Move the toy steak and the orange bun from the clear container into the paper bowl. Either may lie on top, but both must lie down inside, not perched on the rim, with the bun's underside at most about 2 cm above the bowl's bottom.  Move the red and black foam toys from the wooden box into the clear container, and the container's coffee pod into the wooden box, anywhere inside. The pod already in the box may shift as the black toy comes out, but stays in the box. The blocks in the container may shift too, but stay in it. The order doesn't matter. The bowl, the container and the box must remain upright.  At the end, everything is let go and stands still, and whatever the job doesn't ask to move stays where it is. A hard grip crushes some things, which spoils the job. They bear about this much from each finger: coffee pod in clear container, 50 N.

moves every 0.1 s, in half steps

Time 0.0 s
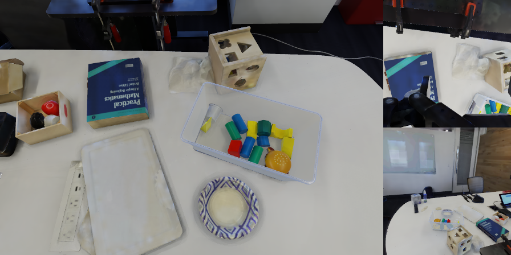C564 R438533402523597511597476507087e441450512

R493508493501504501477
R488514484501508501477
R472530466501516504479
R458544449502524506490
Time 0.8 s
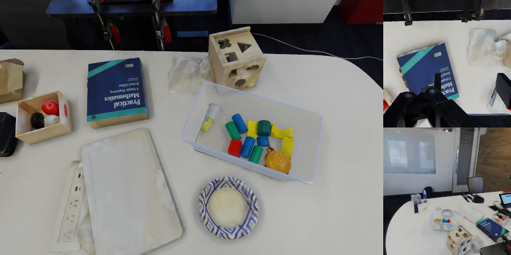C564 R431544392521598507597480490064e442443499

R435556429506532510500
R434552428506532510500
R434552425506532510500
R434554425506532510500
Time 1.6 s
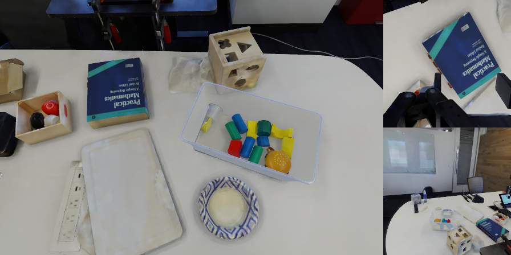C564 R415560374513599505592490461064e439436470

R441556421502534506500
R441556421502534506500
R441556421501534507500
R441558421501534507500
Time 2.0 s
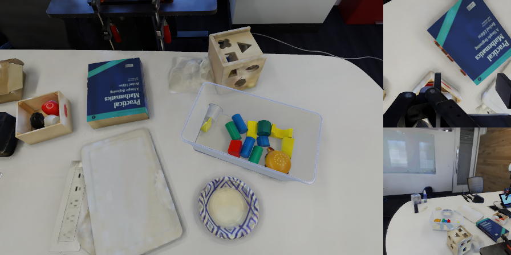C564 R408568365511599504585493447064e438437455

R441558421500534506500
R441558421500534506500
R438560421500534506500
R438560421500534506500
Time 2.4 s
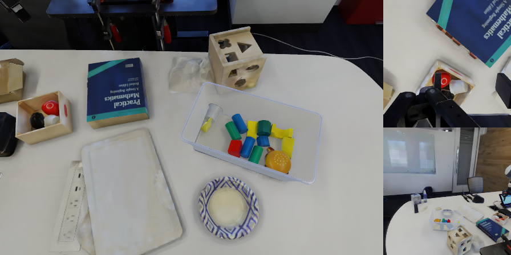C564 R401576356508600502576495435064e436440441

R441562421500534506500
R441564421500532506500
R442566423500532506500
R442566423498532504500
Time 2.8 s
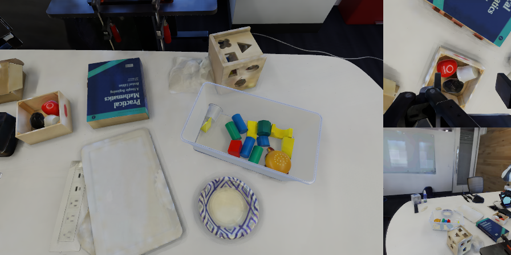C564 R394585347506600501565497424064e434446428

R442568426498532504500
R442570426497530505500
R445572426497530505500
R446574427497530505500
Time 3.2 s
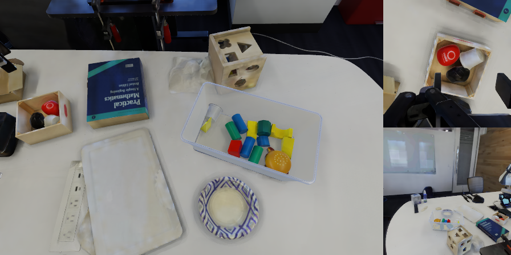C564 R387594339503600500554498416064e432453417

R450578429497528503500
R452580430497528503500
R454584433496526504500
R459586435496524504500
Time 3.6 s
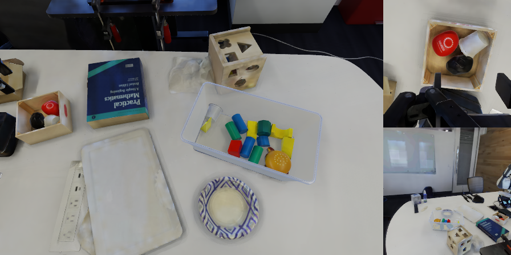C564 R381605332501600500544499410064e429463407

R465586443494520502500
R471580449496516501500
R476568455494514500500
R481544463494510500500
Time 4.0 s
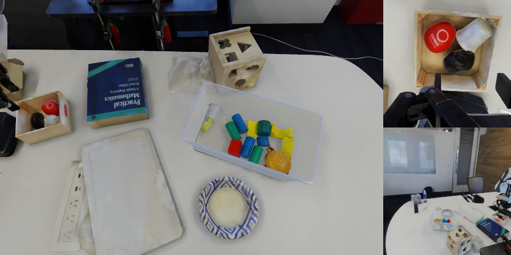C564 R378617328499600499538500408064e427472400

R485534468494508500500
R489528472496508498500
R492526475496508498500
R493526477496506498500
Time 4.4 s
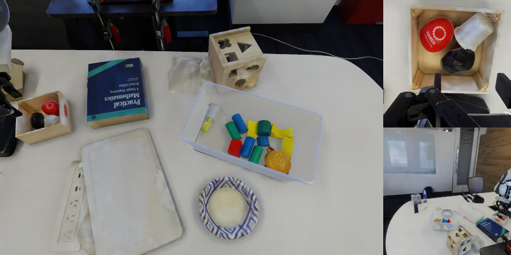C564 R377621327499600499537500407064e426476397

R493524477496506498500
R493520480494506500500
R493520480494506500500
R494520481494506500500
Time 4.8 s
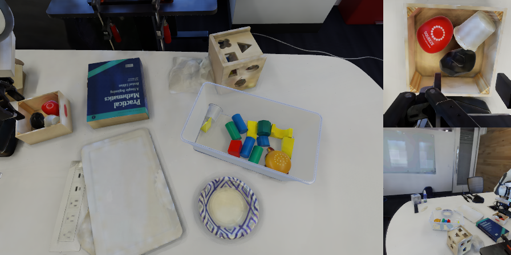C564 R377624326499600499536500407064e426478396

R494518481496504498500
R495514483496504498500
R495508483496504498500
R495504483496504498500
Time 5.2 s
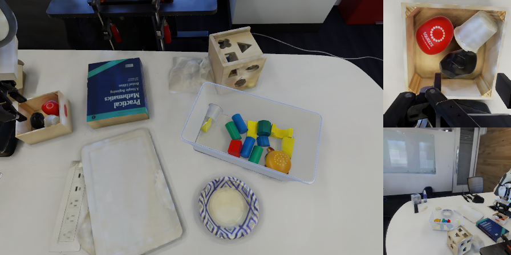C564 R376626326499600499536500407064e425480396

R495502483496504498500
R495502483496504498500
R497502484496504498500
R497502487
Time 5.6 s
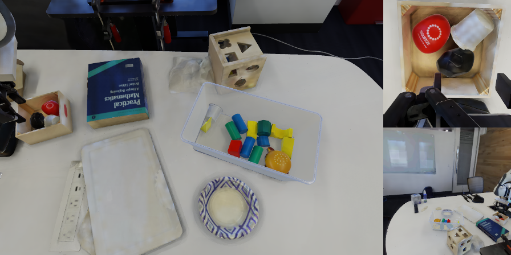C564 R376626325500600498535499406064e425480395

R498502491
R499502496
hold
hold
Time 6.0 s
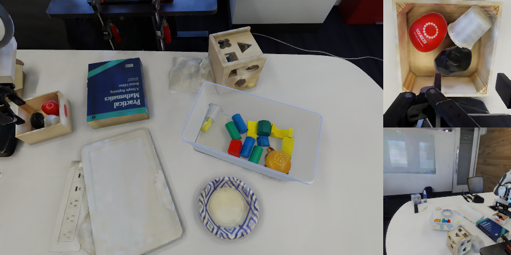C564 R376626324500600497534498406064e424481395

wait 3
R496510501
R492522499
R490546506500502500500
R488568511
R490574509
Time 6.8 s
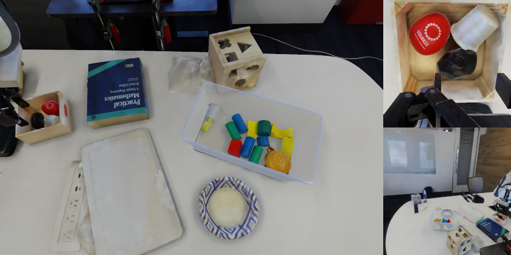C564 R375632325500600498533498405064e423484394

R491572505
R495560497
R496548493
R498536491
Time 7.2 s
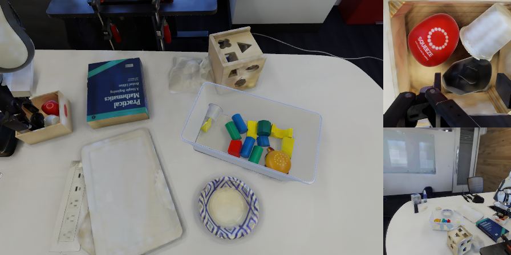C564 R375641326500600498532498405064e421491392

R496526493
R496518493
R496514496
R496510496
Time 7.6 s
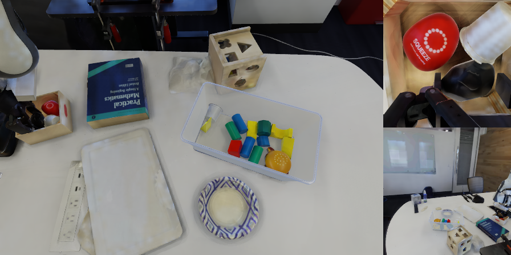C564 R375644326500600498532498405064e421494391

R497510497
R499506499
R500504500
R500502503
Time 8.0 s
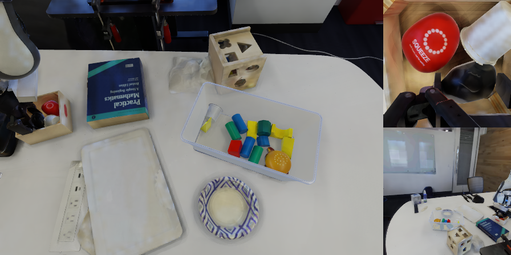C564 R375645326500600498531498405064e421495391

hold
R501500504
R502500506
R502500506500496500460
R501500507500496500460
R501500507500496500460
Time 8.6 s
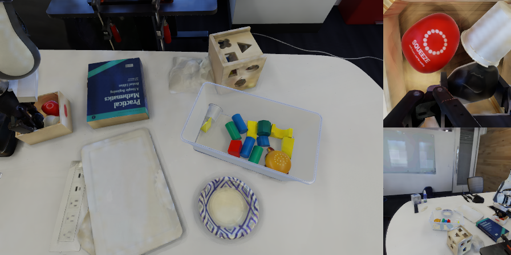C564 R375645325500600498531498405052e421495391

R501500507500496500460
R501500507500496500460
R501500507500496500460
R501500507
R501500507
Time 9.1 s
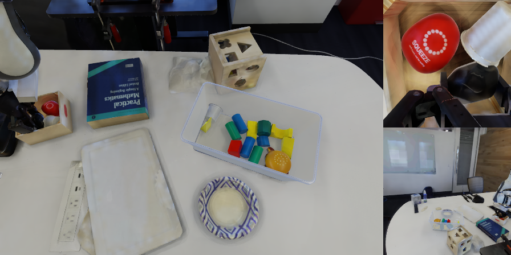C564 R375645325500600497531498405052e421495391

R505488512
R506476516
R507448517
R507422517
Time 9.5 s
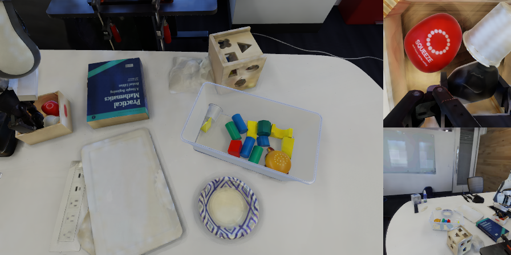C564 R375644326499600497532497405052e421493391

R508380515
R509348516
R527340516504496499490
R547342517506492498490
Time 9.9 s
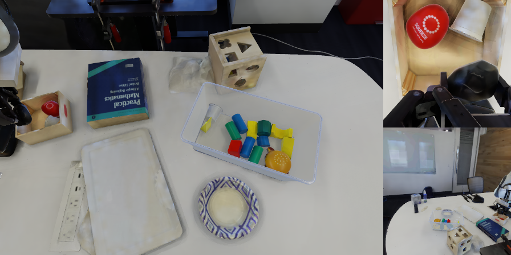C564 R374627323498600494532494406052e423482395

R571372517509488498490
R584402519509484498490
R594432521510484499490
R595454523511484501490
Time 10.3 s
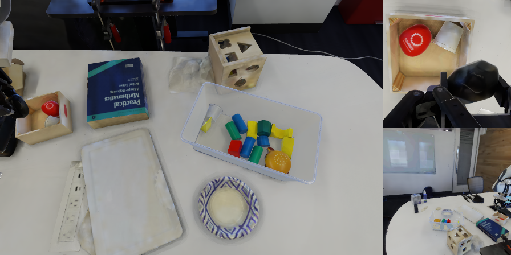C564 R385614321500600493540493408052e430472399

R595468523510484502490
R595474520510484502490
R592476517508484503490
R593478514507484502490
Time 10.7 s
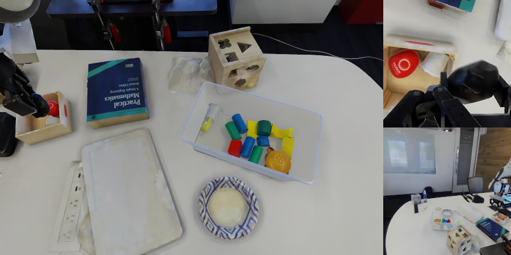C564 R400613320501600495548495412052e436469400

R593478511505484503490
R591478510505484503490
R592478507504486504490
R590480505504486504490
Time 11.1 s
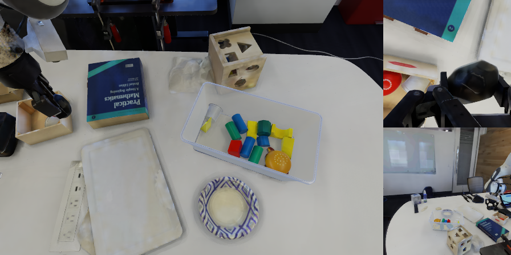C564 R414613319502600496556496417052e441467401

R589480504503486503490
R589480504501484504490
R586480504501484504490
R586480504502484506490
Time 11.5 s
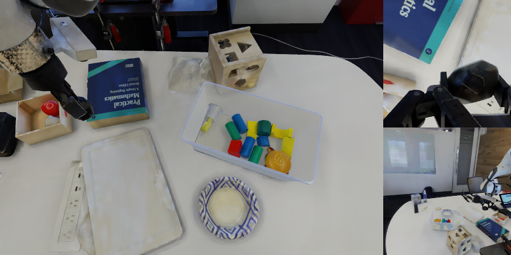C564 R428613317503600496563496423052e446467401

R586482504502484506490
R586482504502486506490
R586482501501486504490
R585482499501486504490
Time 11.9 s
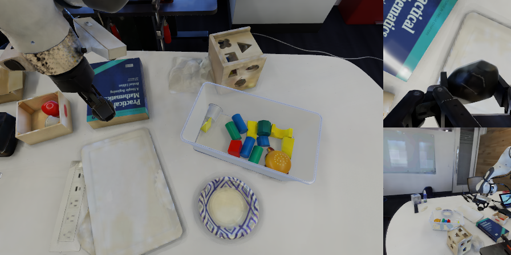C564 R443613316503600497570496429052e452467401

R585482497501484504490
R584482495502484506490
R586482491501484507490
R584482490502486506490
